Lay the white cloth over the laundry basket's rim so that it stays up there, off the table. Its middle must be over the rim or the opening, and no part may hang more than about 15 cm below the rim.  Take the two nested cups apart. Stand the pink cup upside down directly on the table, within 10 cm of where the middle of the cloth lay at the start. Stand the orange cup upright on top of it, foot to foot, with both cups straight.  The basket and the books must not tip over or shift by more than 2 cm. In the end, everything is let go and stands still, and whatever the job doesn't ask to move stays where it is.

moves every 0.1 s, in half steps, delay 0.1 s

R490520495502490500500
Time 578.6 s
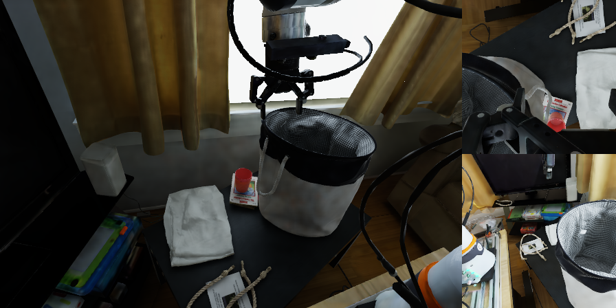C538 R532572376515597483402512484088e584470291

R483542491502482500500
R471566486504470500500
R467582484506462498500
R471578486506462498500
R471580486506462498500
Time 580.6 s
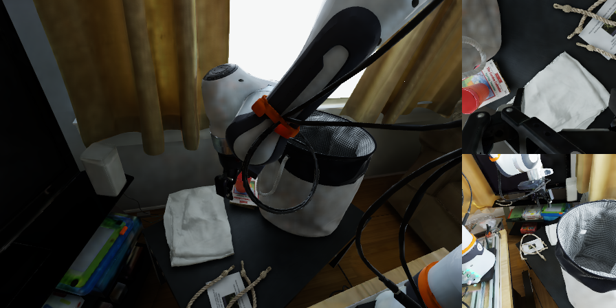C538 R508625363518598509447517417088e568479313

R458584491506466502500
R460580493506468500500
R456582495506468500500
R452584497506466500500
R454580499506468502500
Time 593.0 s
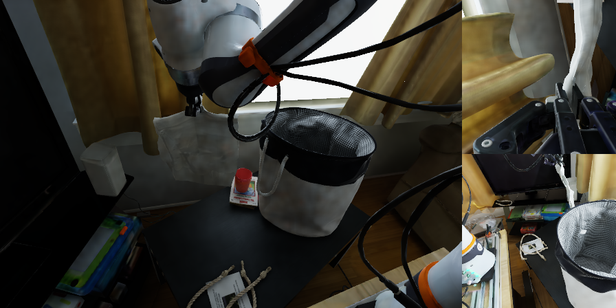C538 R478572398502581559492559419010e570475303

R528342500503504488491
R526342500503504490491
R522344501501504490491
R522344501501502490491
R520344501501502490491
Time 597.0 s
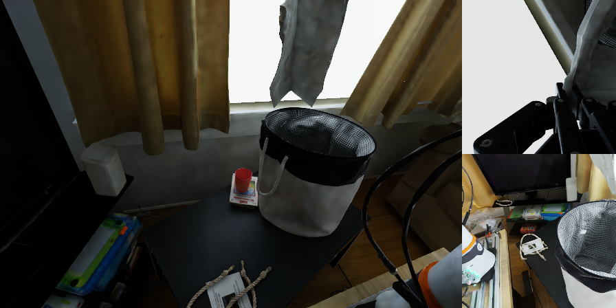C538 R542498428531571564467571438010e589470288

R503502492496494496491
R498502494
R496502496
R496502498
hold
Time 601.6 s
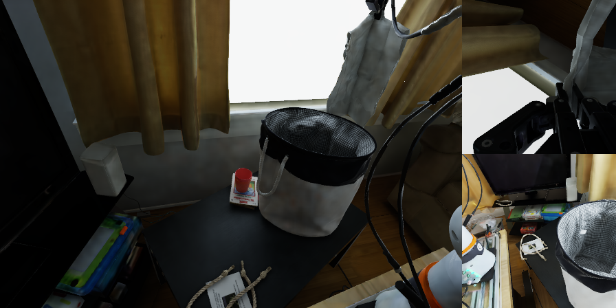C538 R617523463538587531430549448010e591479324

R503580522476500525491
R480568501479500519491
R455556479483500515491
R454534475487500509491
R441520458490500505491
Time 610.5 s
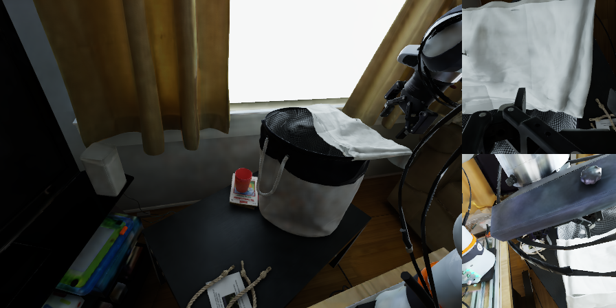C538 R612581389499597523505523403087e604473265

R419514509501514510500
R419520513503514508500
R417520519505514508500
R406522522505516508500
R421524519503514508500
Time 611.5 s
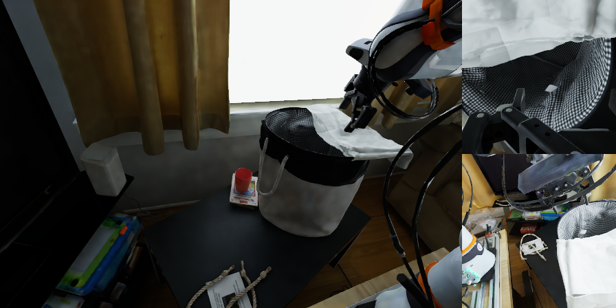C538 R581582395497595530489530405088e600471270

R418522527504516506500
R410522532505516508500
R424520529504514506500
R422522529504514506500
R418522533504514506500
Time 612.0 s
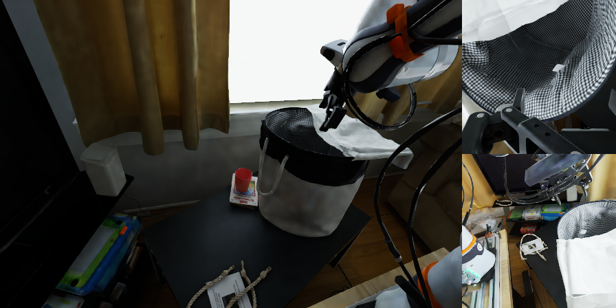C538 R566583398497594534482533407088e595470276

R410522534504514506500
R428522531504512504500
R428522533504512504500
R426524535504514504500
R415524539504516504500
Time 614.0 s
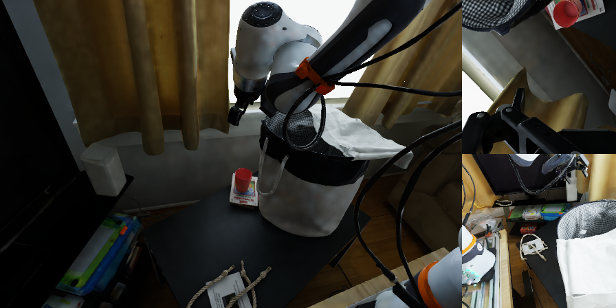C538 R509591415500585552448545427088e578475311

R454566527509530509500
R464580526511534511500
R476590527515540513500
R486600525519544513500
R490610523519546515500
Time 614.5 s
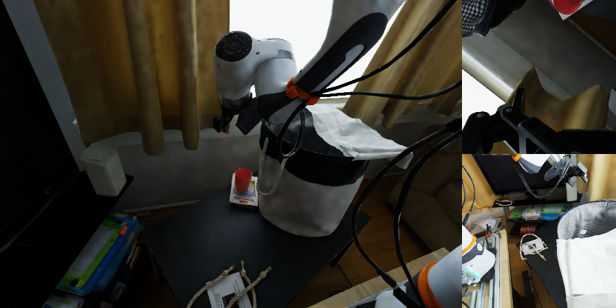C538 R503601419506580560431547445088e571481320

R493614522521548515500
R495614522521548515500
R493614522521548515500
R493614520521548515500
R495614520523548516500
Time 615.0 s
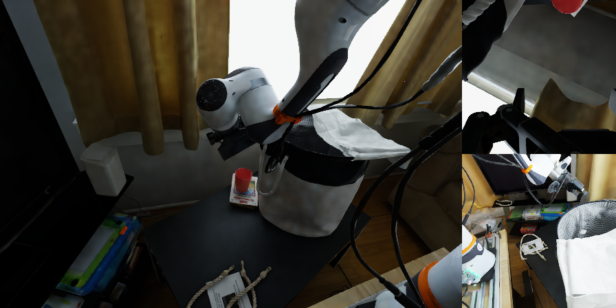C538 R503618422520570568413545479088e560492329

R497616520523548516500
R497618520523546514500
R497620518523546514500
R499620518523546514500
R499622518523548514500
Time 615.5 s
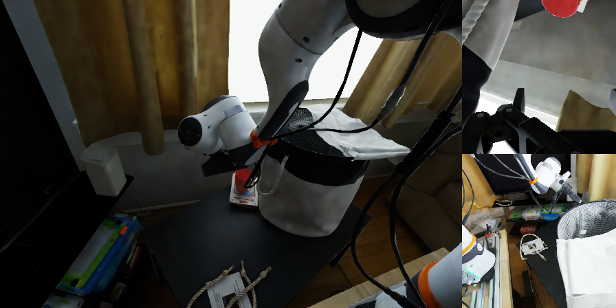C538 R503632425532562571408537510088e550504336

R501624516521548513500
R503626512519550513500
R505628510519550513500
R509630511519552513500
R515632513519548511500
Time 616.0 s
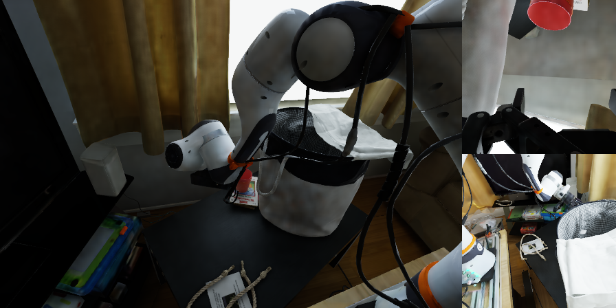C538 R504650429548554569413521545088e540525341

R521634515517546511500
R523620514513538509500
R527616514512534507500
R529608512510532507500
R529600510508528505500
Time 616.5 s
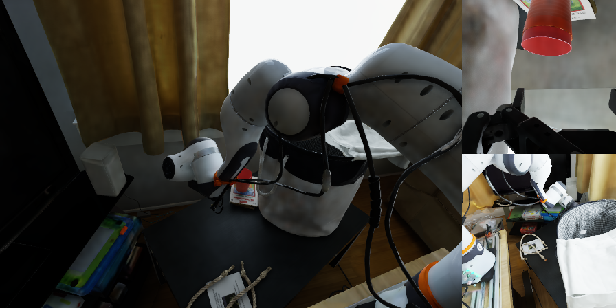C538 R507664434558551563423509564088e536544343

R528592506508526505500
R522578499504520502500
R520570495502516502500
R519562491500514500500
R519558489500514500500
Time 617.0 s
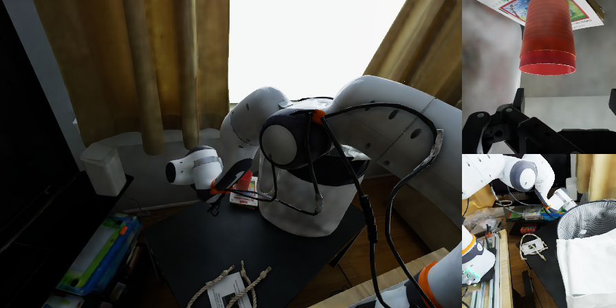C538 R510674438564550559431502573088e536559343

R519554487500512500500
R519554487498512500500
R519554485498512500500
R519552485498512500500
R517550483498510500500
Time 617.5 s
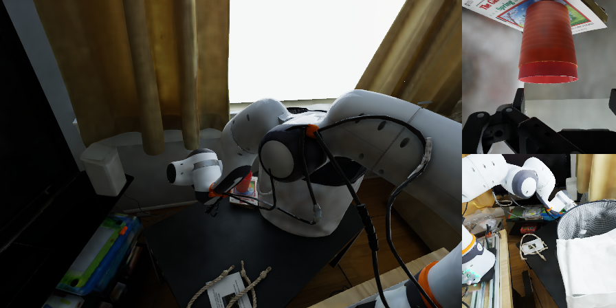C538 R511677439566549557435499576088e537565342

R515544481496506498500
R515540479496506498500
R513536479494504498500
R513534479494504498500
R514532477494504498500
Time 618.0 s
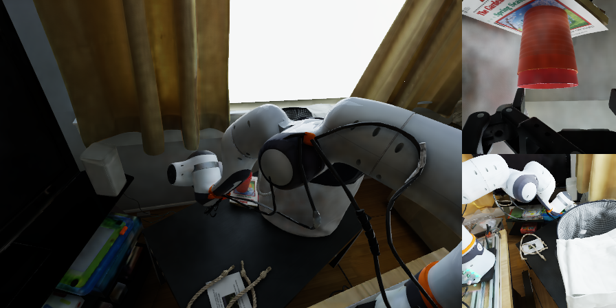C538 R512680439566549556437498577088e537570342

R511528481494502496500
R509520487
R504510494
hold
R500496504
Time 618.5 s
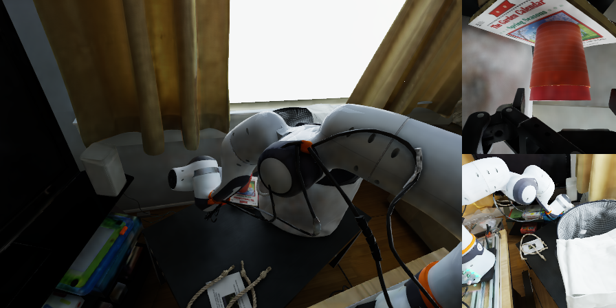C538 R514684437568549555437500578088e537572341

R500494504
hold
hold
hold
hold
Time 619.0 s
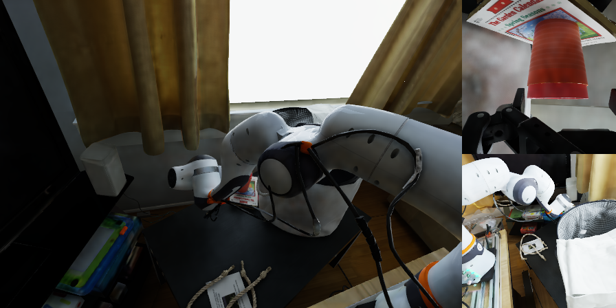C538 R513683437568549555437501578088e537573341

R516500507
R527502514500502502500
R537502520
R539504523
R533504522
R527504520
R513502513
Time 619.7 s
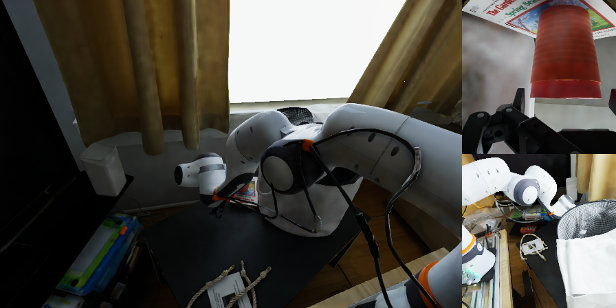C538 R520683441570548553439501579088e539573343

R511500513498496504500
R509498513498496504500
R509498513498494504500
R507498510498494504500
R507498510498494504500
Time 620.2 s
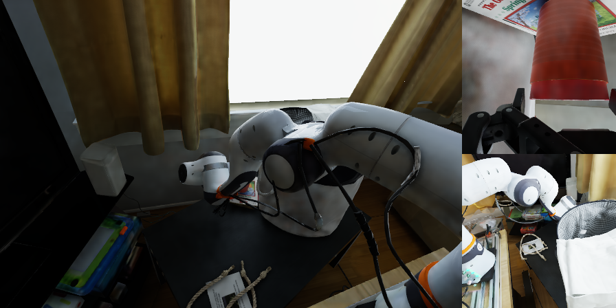C538 R523684443570549553439501580088e541572344

R509498511
R511498513
R507498510
R503496508
R500496504
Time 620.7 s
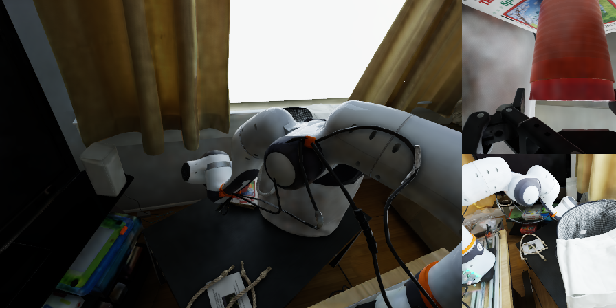C538 R525684445570549552440501580088e542572345

R496496504
R496496504
R496496504
hold
hold
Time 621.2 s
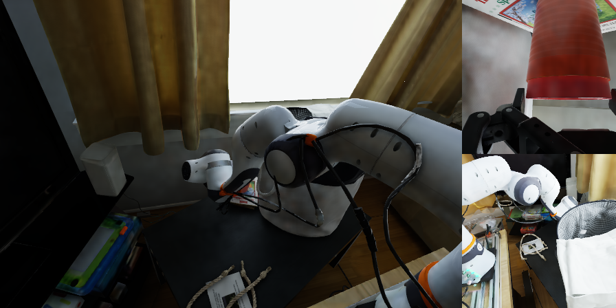C538 R524684446568550553438500579088e542571345

R504502496
R502504494
R500504496
R498504498
hold
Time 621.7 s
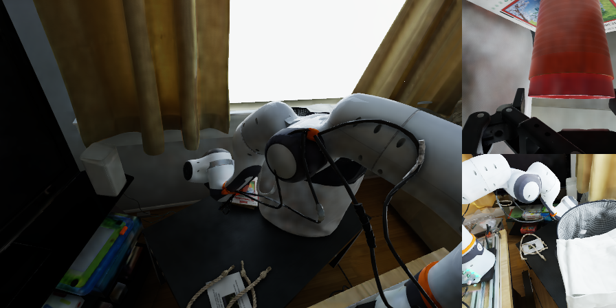C538 R525683445567551554437502578088e542568346

R498502500504502500460
R498502500502502500460
R498502500502502500461
R498502500502502500469
R498502500502502500469
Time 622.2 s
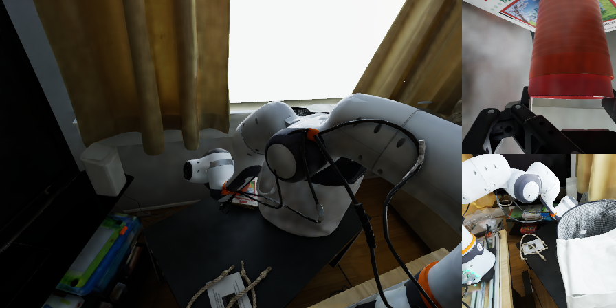C538 R525683445567550554437500578076e542568346

R498502500500500500469
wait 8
R502480498
R502460494
R504430494
R505402490
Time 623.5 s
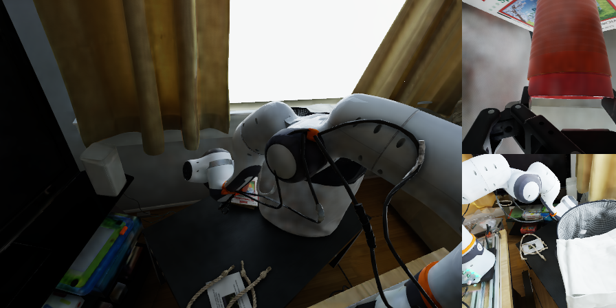C538 R525683446567550554437500578076e541566346

R509364487
R513336483
R507340460490496499490
R502354438480492501490
R490402411468486502490
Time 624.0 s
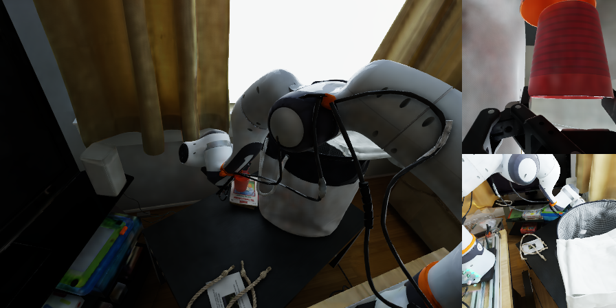C538 R521662447566551555436499577076e540549347

R483446395456480503490
R492476407460484503490
R492492409458482505490
R486496409455480507490
R491494423462484506490
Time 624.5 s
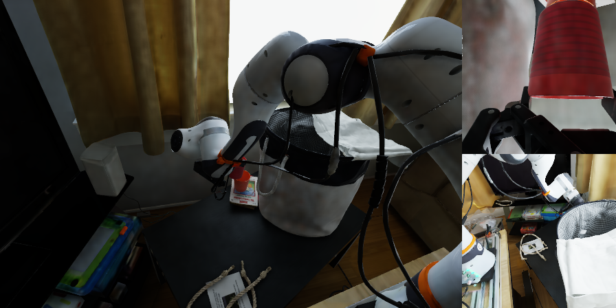C538 R513655433559563550428513568076e542531345

R483490421460482505490
R477488416457480507490
R483488427463482508490
R481488423461482508490
R477490416457480507490
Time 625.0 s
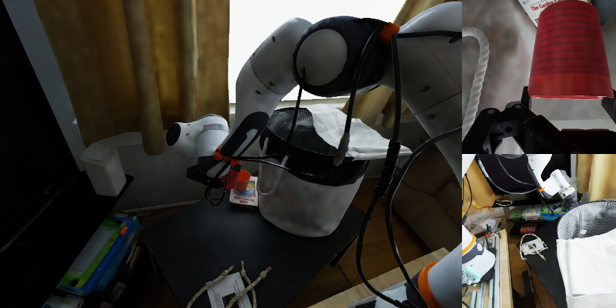C538 R506656422552574543421523557076e544526345

R485490429464482506490
R481490425462480506490
R477492418457478507490
R485492429464482506490
R485502429461480508490
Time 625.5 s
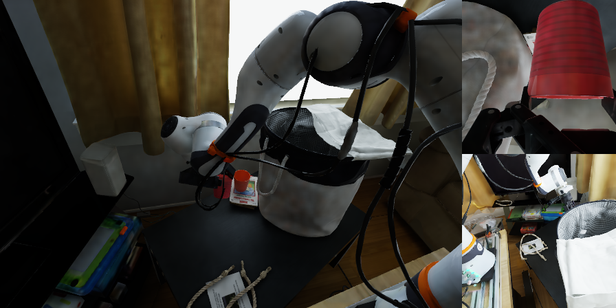C538 R498658410546583531414531541076e547523346

R485512425457478507490
R489534421451476509490
R491552421449474509490
R498548442461480508490
R503560450463482510490
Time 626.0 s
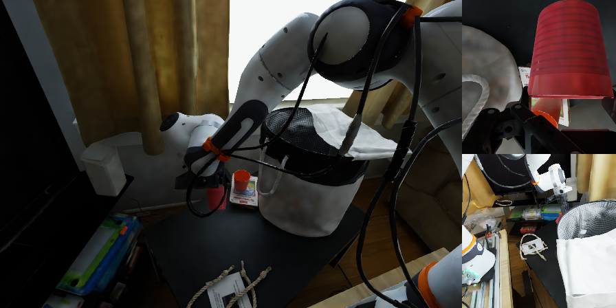C538 R494664397539591514409537519076e549525349

R503570454463482510490
R501564460465484510490
R499572460463482510490
R497578458461482510490
R494570462465484510490
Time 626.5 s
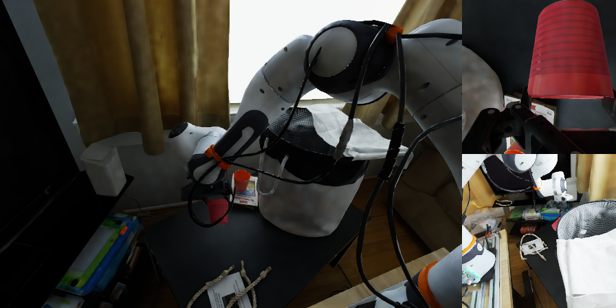C538 R495676390536593499407536501076e551534353

R494576462463482510490
R494580462461482510490
R494572464465484508490
R496574464463484508490
R498574462462482506490
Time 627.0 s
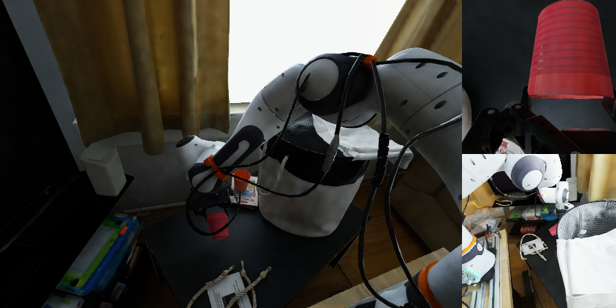C538 R494690383532593486406530485076e552546355

R498568464464484506490
R496564472472488504490
R495556480480492505490
R495546486484494503490
R493534490488494501490
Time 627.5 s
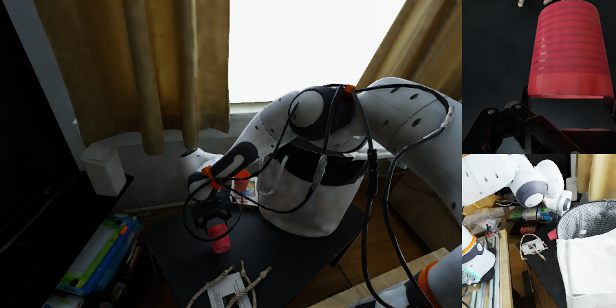C538 R495703378531591473407524473076e552561355

R493524492490496501490
R490516493492496499490
R492512493494498500490e473514480
R494512496e473510480
R498512500
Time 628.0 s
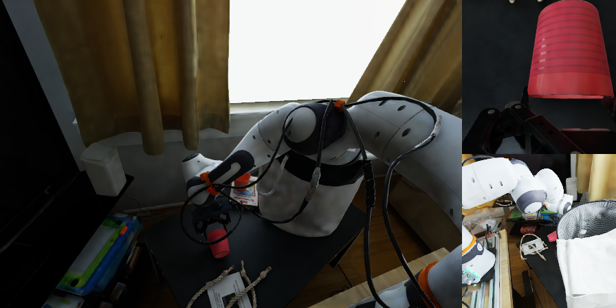C538 R494709376531590468407522472076e551568352

R498512504
R498510504
R500506504
R502500504
R502496504
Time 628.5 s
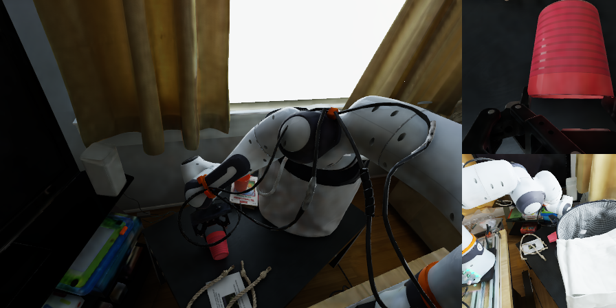C538 R494712376531590469407522471076e549571351

R502494504
R502494504
R502494502
R502494502
R502494502
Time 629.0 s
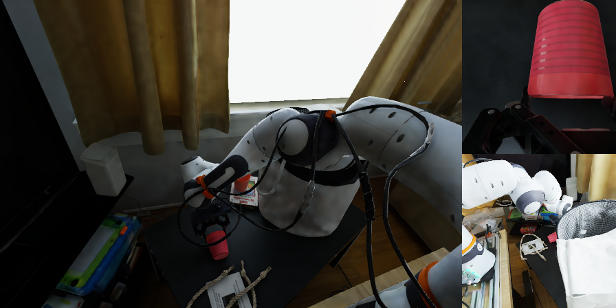C538 R494712377531590469407522470076e548571350

R502494500
R502494500
R504496498
R504498496
R504498494
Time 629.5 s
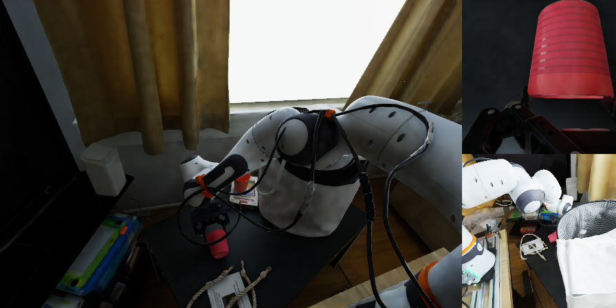C538 R494711378531590469407522470076e548570350

R502498494
R502498494
hold
hold
hold
hold
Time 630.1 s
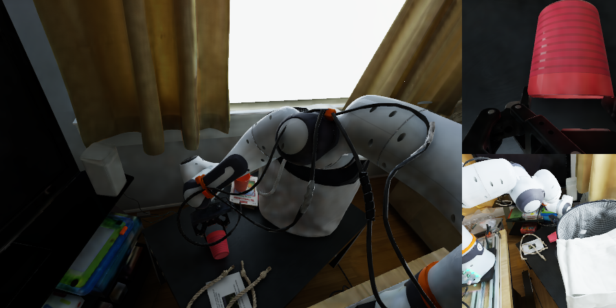C538 R494711377532590469407522470076e548570350

hold
hold
hold
hold
hold
R498502500500500500514
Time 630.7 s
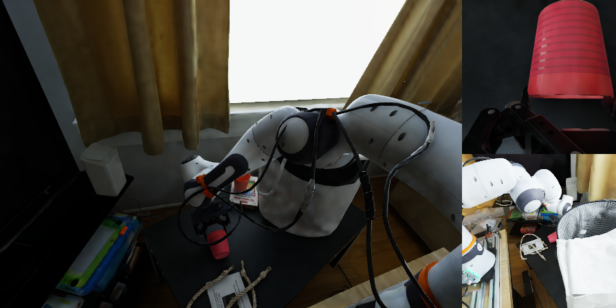C538 R495711377532590469407522470076e548570350

R498502500500500500512
R498502500500500500512
R498502500500500500505
hold
hold
